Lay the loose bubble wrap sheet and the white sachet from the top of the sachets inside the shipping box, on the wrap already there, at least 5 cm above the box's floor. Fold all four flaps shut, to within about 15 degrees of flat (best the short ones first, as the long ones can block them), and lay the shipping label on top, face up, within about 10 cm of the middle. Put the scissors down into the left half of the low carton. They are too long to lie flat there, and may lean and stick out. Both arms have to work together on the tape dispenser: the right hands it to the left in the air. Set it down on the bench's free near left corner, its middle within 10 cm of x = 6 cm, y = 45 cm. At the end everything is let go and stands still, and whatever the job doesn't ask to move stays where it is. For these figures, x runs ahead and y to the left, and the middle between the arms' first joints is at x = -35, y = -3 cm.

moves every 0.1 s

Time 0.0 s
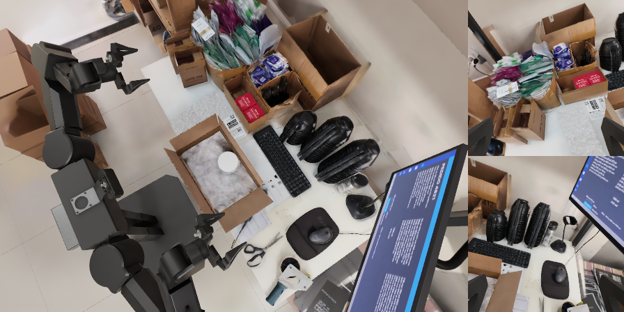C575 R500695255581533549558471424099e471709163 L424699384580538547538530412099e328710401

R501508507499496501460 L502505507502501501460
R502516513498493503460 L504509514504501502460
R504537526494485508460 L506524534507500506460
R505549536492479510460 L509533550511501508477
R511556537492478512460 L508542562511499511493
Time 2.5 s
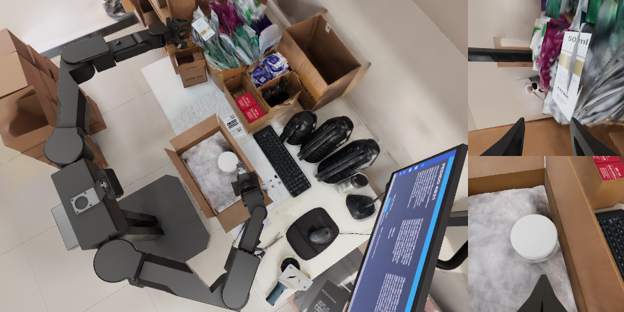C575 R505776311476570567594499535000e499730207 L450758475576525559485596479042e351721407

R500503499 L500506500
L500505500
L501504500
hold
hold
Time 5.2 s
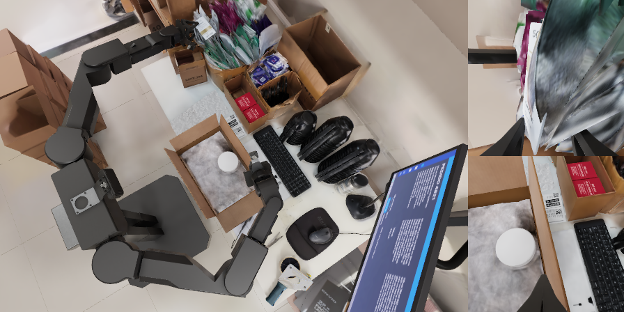C575 R515763318474570566593501535000e501723217 L457770483575528560482596478041e366727407

R499494500 L506492499
R500495500 L505493499
R501497500 L504494499
L503496498
L502498499
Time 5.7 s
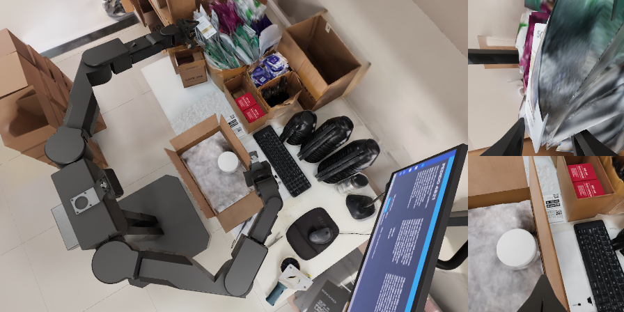C575 R515762318474570567593500536000e501723217 L457769483575527560483596478041e367726407

hold
L501498500
L501497499
L501494499
L500492500
L500492499
L499495499
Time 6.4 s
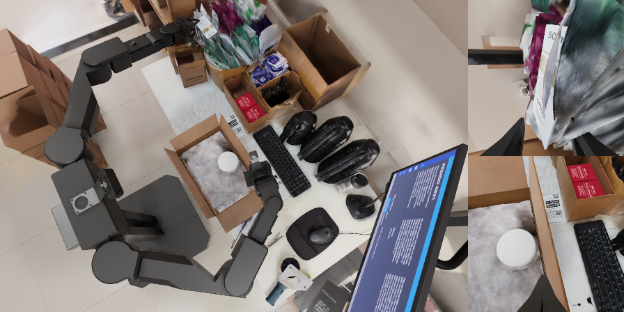C575 R515762318475570567593500536000e501722217 L458766483575526560483596478042e367725407

L498499499
L496502500
L495503501
L495503501
L494503502
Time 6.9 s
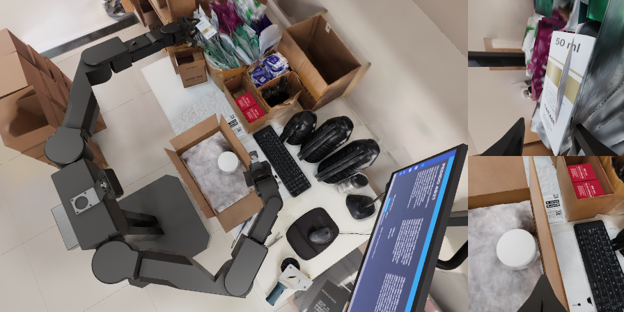C575 R515762318475570567593500536000e501722217 L459765482576526560484596479042e367725407

L496503501
L496503501
L496502501
L496501502
L497501502
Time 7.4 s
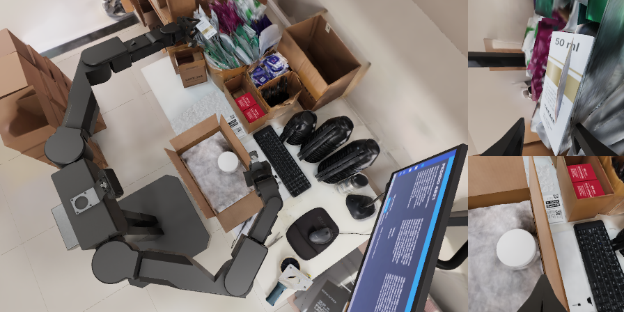C575 R515762318475570567593500536000e501722217 L459765482576526559484596479042e366725407

L498500502
L498501502
L498500502
L498501501
L500499502500499501495
L501496502500499501495
L502496501501500500490
L503496500501500499490
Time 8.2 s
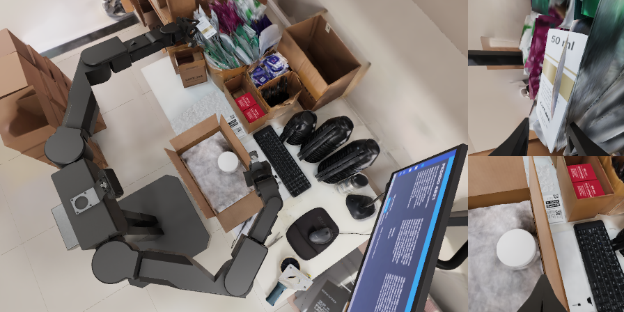C575 R515762318475570567593500536000e501722217 L458766482575527560483596478030e366725407

L503496500501500500490
L503497500500500500490
L503497500500500500490
L503496500501500499490
L502496500501500499492
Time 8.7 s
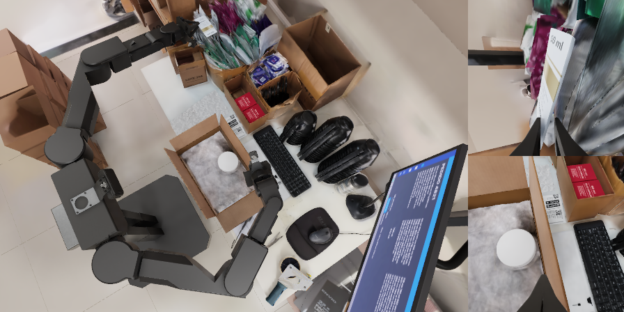C575 R515762318475570567593500536000e501722217 L458765482575527560483596478010e366725407

L501498500500500500494
L501499500500500500495
L501499500500500500495
hold
hold
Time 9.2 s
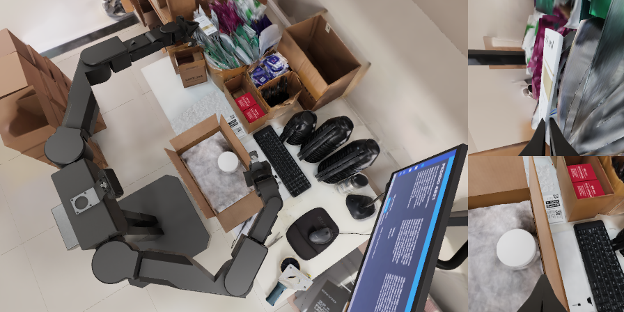C575 R515762318475570567593500536000e501722215 L458764483575526560484596478004e366724407

hold
hold
L500500500500500500505
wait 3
R500500492 L500498500
R502500485501501500500 L500496500
R505500464502502501500 L499485499
R506502448502503501500 L498477497
R507502437502504501500 L498465489501502500500
R505505435502503502500 L497461482500504501500
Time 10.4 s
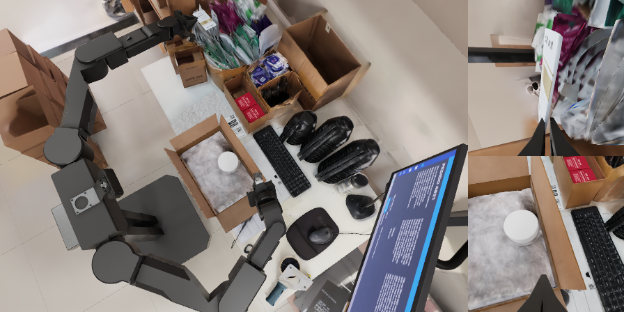C575 R519760297477568570595499532000e496722198 L457754482575528561483596478004e363720407

R503507436502502502500 L507470459500509502500
R504507437503503502500 L517480441500512503500
R506506436503504502500 L525493424498517506500
R507507434501504501500 L528494419498518506500
R509507438501504501500 L524491421498517504500
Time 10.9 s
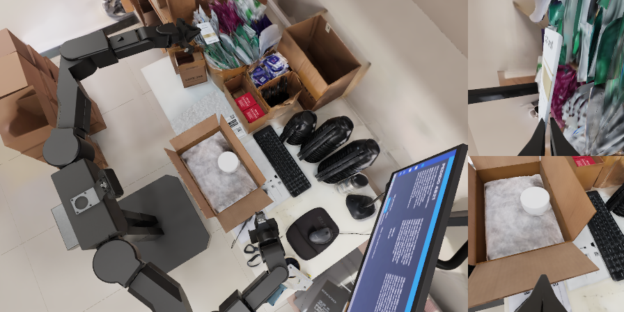C575 R520760266477562575595499530000e485721177 L464746455582535545471594480004e354713407

R511506440502505502500 L521493423498516504500
R510507455501505502500 L518497424498516505500
R509507469499504501500 L518497422498517505500
R504505486 L518500421498517506500
R502505495 L518501420498517506500
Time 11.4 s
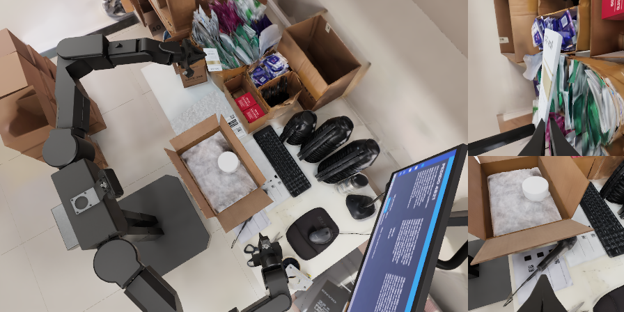C575 R523760251480561577597499526000e479721170 L471744423586544525458590485004e354710406

R501506497 L520503416498518505500
R501506498 L518505415498518505500
R501506498 L515507417498517506500
R501506497 L514506418498517506500
R501504498 L514505417498518506500
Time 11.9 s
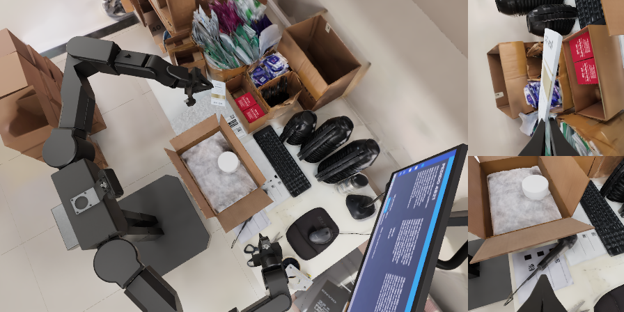C575 R523761250480561577597500526000e479721170 L479746387585553502447585493004e365708405

R500502499 L513506418498518506500
L512506420499517506500
L511507420499517506500
L510506420498517506500
L509507421498517507500
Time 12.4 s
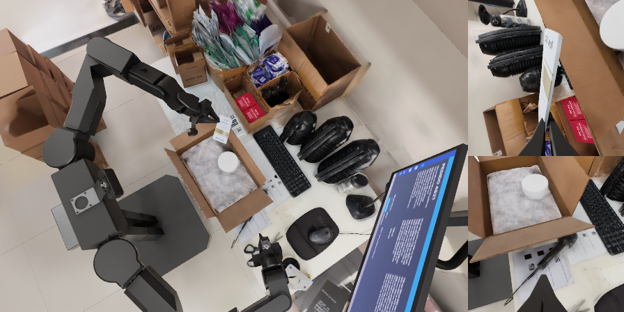C575 R523762250480561577597500526000e479721170 L485748351577561479439579505004e385704401

L510507423499517506500
L510507424498516506500
L510514432498513506500
L512520443499511505500
L512537457499508505500
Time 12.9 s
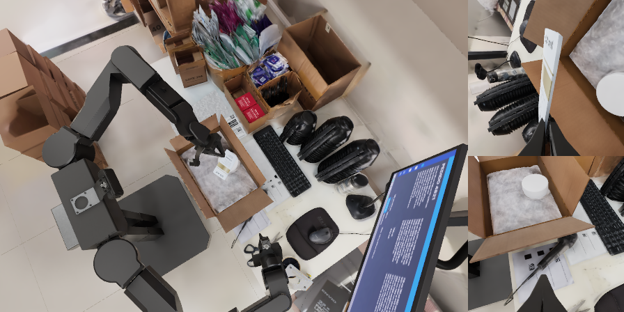C575 R523762250480561577597500526000e479721170 L491752319565566462436574519004e407704391

L513551466498505504500
L511568478499503504500
L511574484499501504500
L509573489499500504500
L508570489499500503500
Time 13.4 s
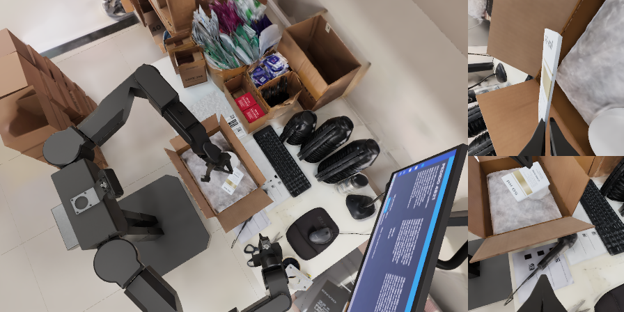C575 R523762250480561577597500526000e479721170 L498781310562567459436573521004e421720384

L503554493
L499542495
L498526497
L497519496
L497512495
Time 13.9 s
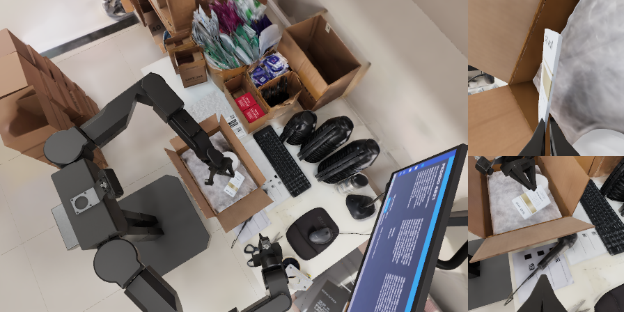C575 R523762250480561577597500526000e479721170 L499795310562567460434573520004e423729382

L497509494
L497507494499501501523
L496507494499501501524
L496507494499501501516
L496507494
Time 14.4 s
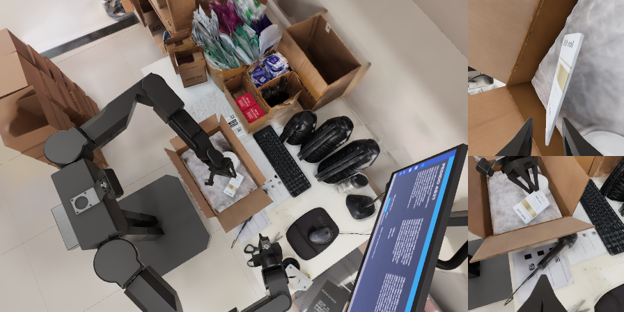C575 R523762250480561577597500526000e479721170 L498796309562567459434573520027e423729382

L497505495
L498502497
hold
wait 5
L497492502
L494483504
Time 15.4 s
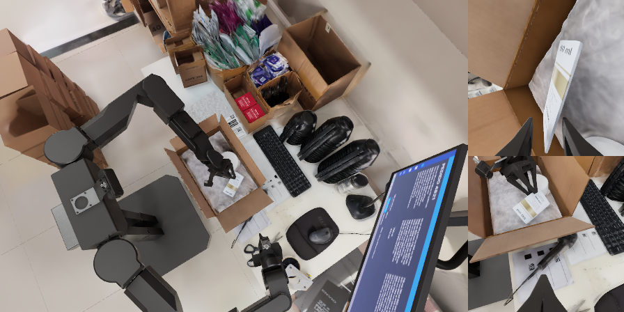C575 R523762250480561577597500526000e479721170 L497796308561568458434572520027e423728382

L489459507500499501500
L488437513500497501500
L492420515500495499500
L489423512499494501500
L480439516499493504523
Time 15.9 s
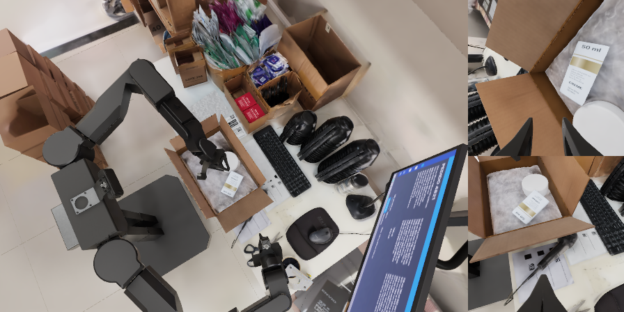C575 R523762250480561577597500526000e479721170 L491771313558572463426566513031e415713388

L473450525499491505523
L462468538498488508513
L454480543498487509500
L448490547499486510500
L445493546498485511500
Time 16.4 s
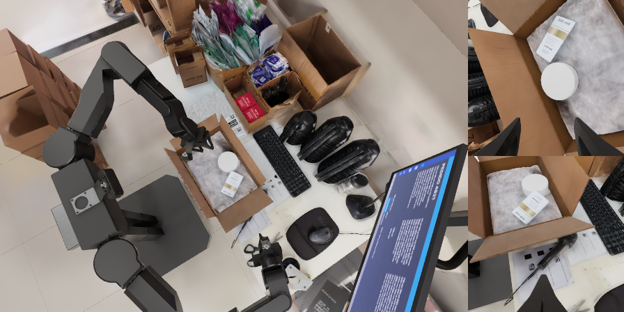C575 R523762250480561577597500526000e479721170 L471761332552581473415551492049e394703398

L444495546498485512500
L444496547498485511500
L446495547498485511500
L445495547498484512500
L450498545498484511500
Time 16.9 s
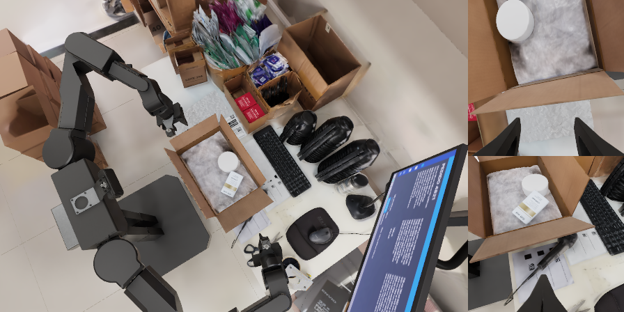C575 R523762250480561577597500526000e479721170 L446761354538591482410531469049e366701404

L453502542498485510500
L460515534498487509500
L469524528498488507500
L477540519498490507500
L483554514498491507500
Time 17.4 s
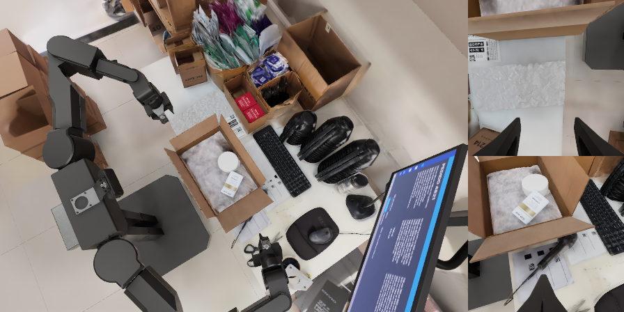C575 R523762250480561577597500526000e479721170 L429774370527596488416517449049e349707405

L488564506497493507500
L492567506498494506500
L494568505498494506500
L497565503498494506500
L498547502499496505500
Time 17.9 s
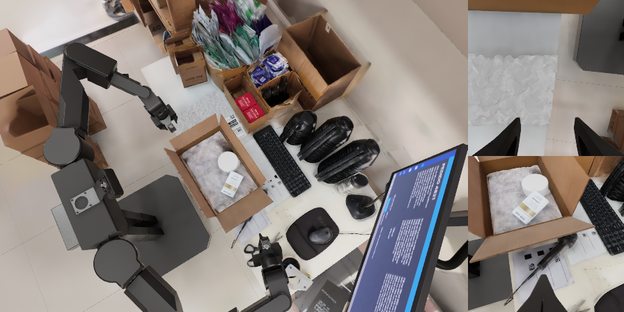C575 R523762250480561577597500526000e479721170 L426806372520597487420509441049e357718407

L498532504500497503500
L501513505
L500505503
L501500502
L501499502
L501499502
L501499502
L501499502
L501499502
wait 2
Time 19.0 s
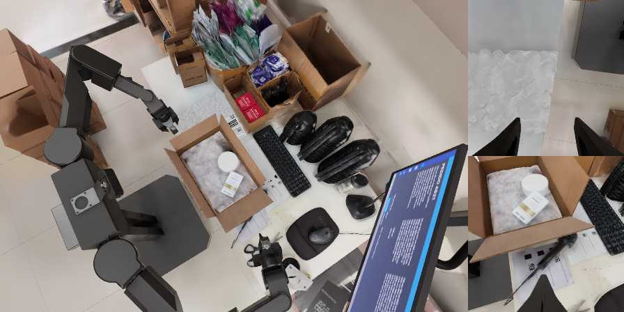C575 R523762250480561577597500526000e479721170 L425812373519597488421508439049e359721407

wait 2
L500507501
L500515502500501500500
L498530503
L497542502500503502500
L495539501499502503500
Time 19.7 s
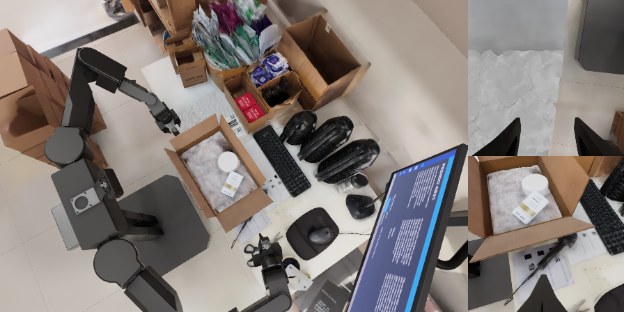C575 R523762250480561577597500526000e479721170 L426822374520597487420508441049e363725407

L496528501e508519499
L498517501e501514499
L499512499
L500506499
L499505499
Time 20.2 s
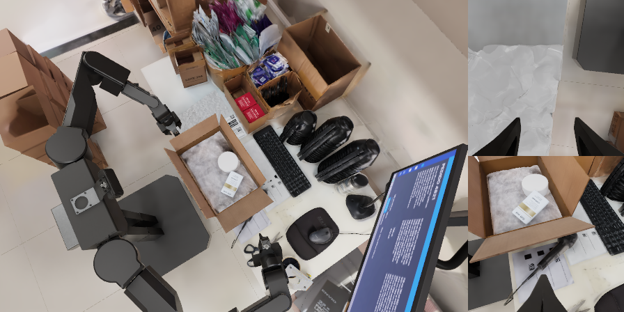C575 R523762250480561577597500526000e479721170 L425828374519597487420507440049e365730407

L499504499501500500460
L499504499501500500460
L497504496500501501465
L494506497500501502485
L494506497499501502493
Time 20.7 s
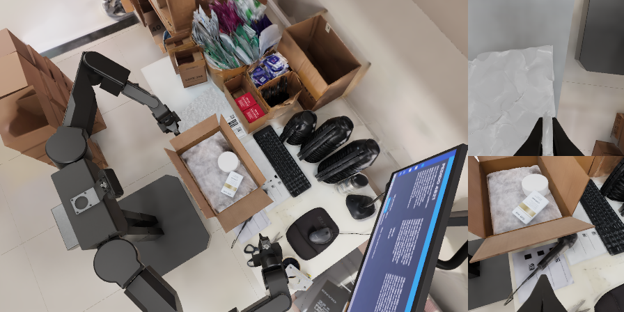C575 R523762250480561577597500526000e479721170 L427828375520597488420509440008e365730407

L496505498500501502493
L497504499500500501493
L497503499
L497502499
L497502499
L497501499
L498501499
L498501499
L498501500
L498501500
L498501500
L498501500
L498501500
L498501500
L498501500
L498501500
L500492501500501500493
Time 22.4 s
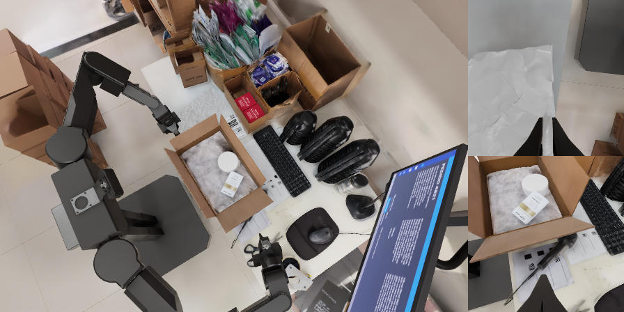C575 R523762250480561577597500526000e479721170 L426829374519597487420508440008e365730407

L502483503500502500493
L511460507499505497493
L519439512499506493493
L530421518501505489493
L532417515500506489493
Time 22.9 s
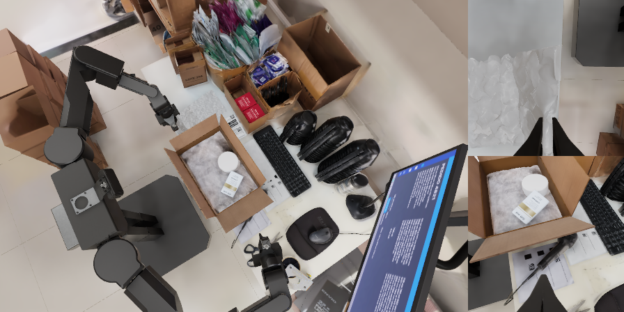C575 R523762250480561577597500526000e479721170 L428810377518597483414507449008e361721407

L530417512500509488493
L528417514500510486493
L525417513499511485493
L523417513499512484493
L521415509499515482493
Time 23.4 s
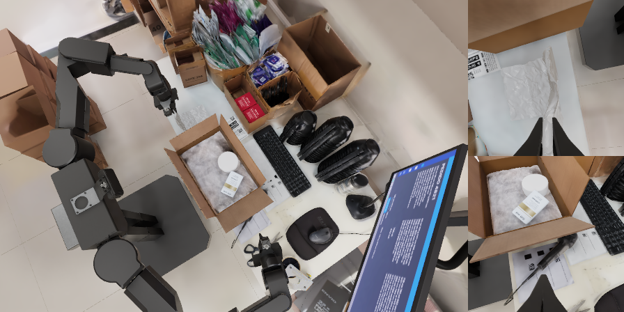C575 R523762250480561577597500526000e479721170 L435777379526592472406519473008e355710406

L519414509500517480493
L516414506498518479493
L514413503498520478493
L514412499497522478493
L513414493496524478493
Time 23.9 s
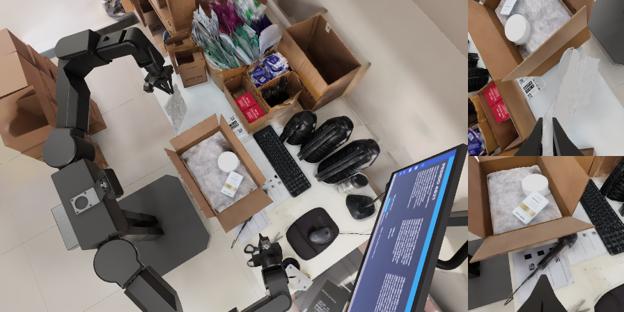C575 R523762250480561577597500526000e479721170 L439741383538581456411545505008e351708405

L513416485495526478493
L504415482497529479493e494451488
L501416489502526480493e494448485
L504424496501522482493
L510434489498519484493
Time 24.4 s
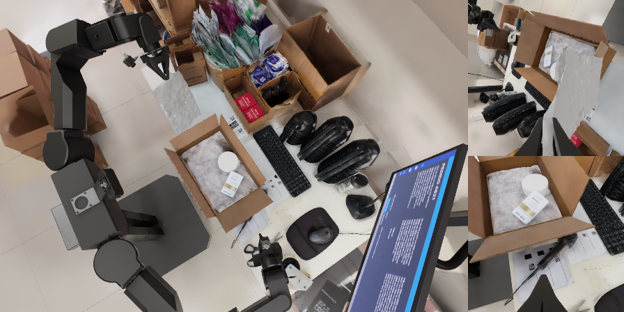C575 R523762250480561577597500526000e479721170 L442707376533565432438570537008e354693402

L515441479498518484493
L522456461499516486493e522474490
L526466449499514487493e525475489
L527480446502512490493
L527486441500512491493
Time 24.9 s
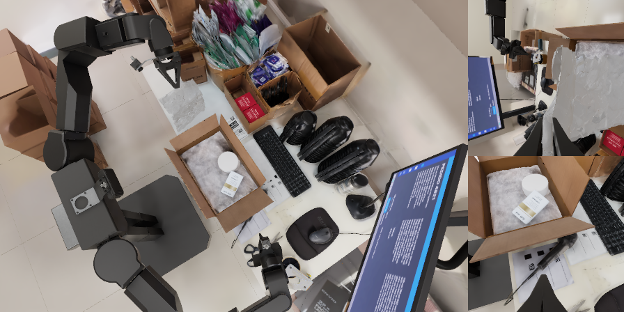C575 R523762250480561577597500526000e479721170 L456695358529557423461580545008e367685398

L519490453500510493493
L509492464500508495493
L501489480500505496493e504491495
L496488489500504497493e498491496
L495490494
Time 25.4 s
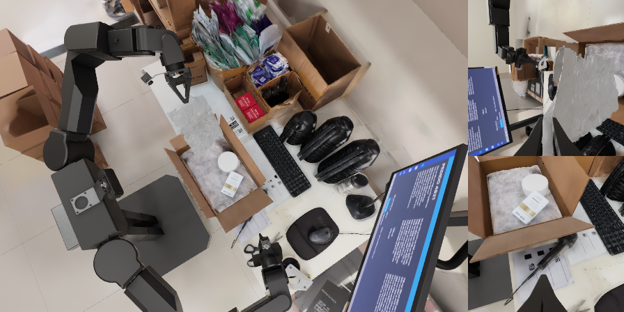C575 R523762250480561577597500526000e479721170 L461697348525556421466581547008e375684397

L494485493501502496493
L494484493501502496493
L495484493501502496493
L496488494500502497493
L497495495
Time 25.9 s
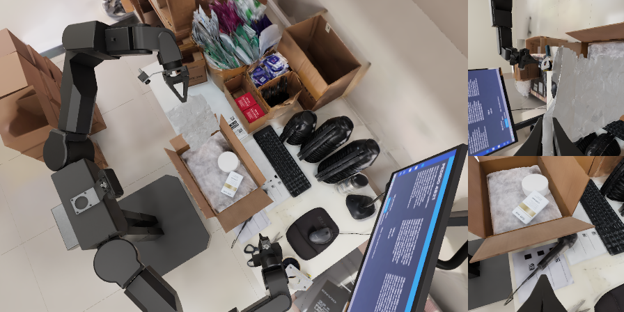C575 R523762250480561577597500526000e479721170 L460693347525556421468582548008e374683396

L498498497
L499498498
L500498499
hold
hold
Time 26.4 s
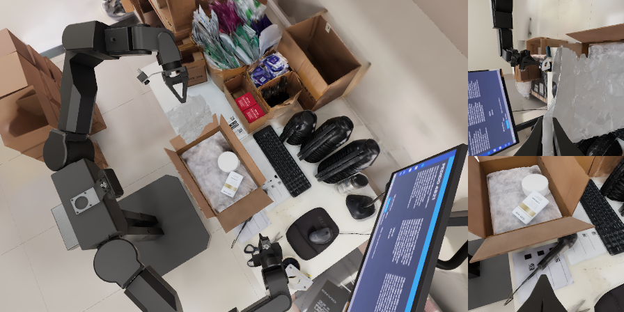C575 R523762250480561577597500526000e479721170 L460693347525556421469582548008e374683396

hold
hold
hold
hold
hold
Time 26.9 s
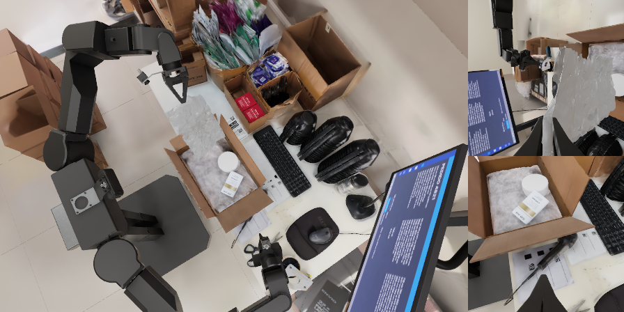C575 R523762250480561577597500526000e479721170 L460693347525556421469582548008e374683396

hold
hold
hold
hold
hold
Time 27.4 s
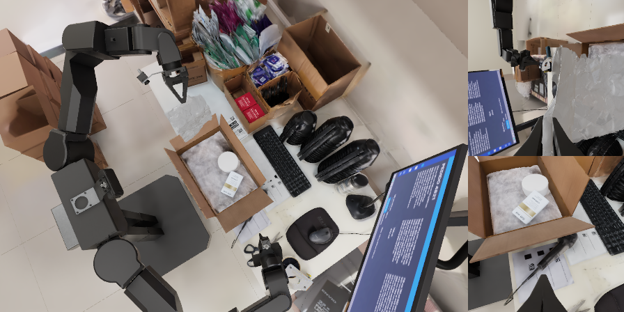C575 R523762250480561577597500526000e479721170 L460693347525556421469582548008e374683396

hold
hold
hold
hold
hold
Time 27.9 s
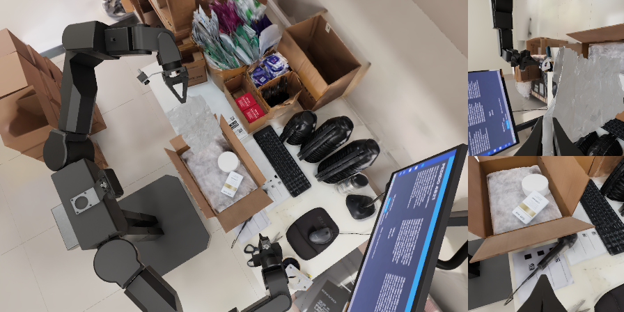C575 R523762250480561577597500526000e479721170 L460693347525556421469582548008e374683396

hold
hold
hold
hold
hold
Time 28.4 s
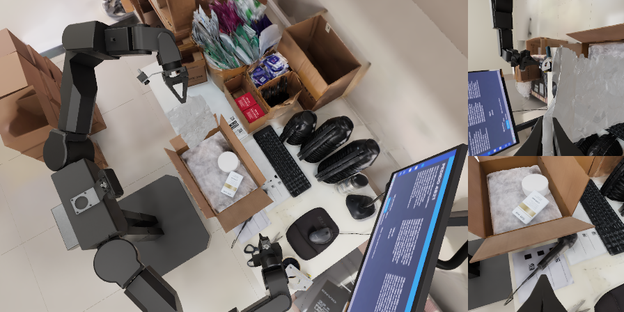C575 R523762250480561577597500526000e479721170 L460693347525556421469582548008e374683396

hold
hold
hold
hold
hold
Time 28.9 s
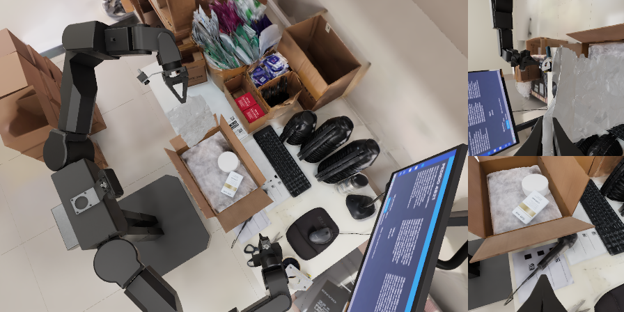C575 R523762250480561577597500526000e479721170 L460693347525556421469582548008e374683396

hold
hold
hold
hold
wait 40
L499508499504500502493
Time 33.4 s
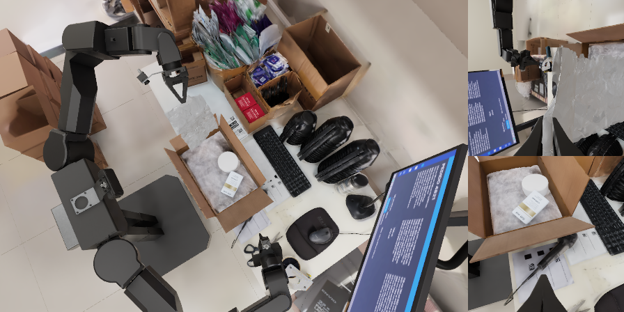C575 R523762250480561577597500526000e479721170 L460693347525556421469582549008e374682396

L499515498507500505493
L498532494516500510493
L497546491523500515493
L494553486526502518493
L494555487527502518493e525469472
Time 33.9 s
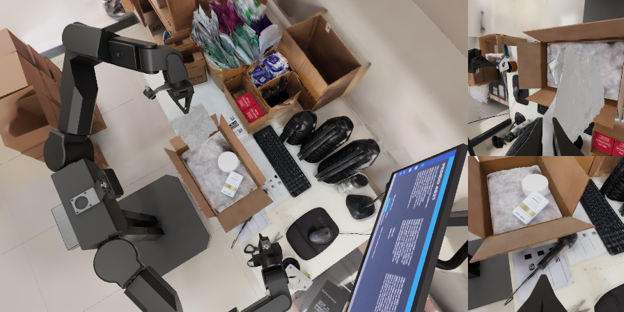C575 R523762250480561577597500526000e479721170 L459710344512582444455555571008e380676390

L494555489525502517493e527471471
L493553492524501516493
L495548496515501511493
L496543498508501507493
L499540498503500505493e516509500
